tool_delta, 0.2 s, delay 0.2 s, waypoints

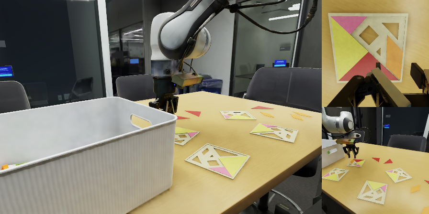R 9 227 608, -1 100 -2, -57 -3 -82, 51. Camera 273, 0 26 97, 100 2 0

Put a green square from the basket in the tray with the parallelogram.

R506501485503500500522
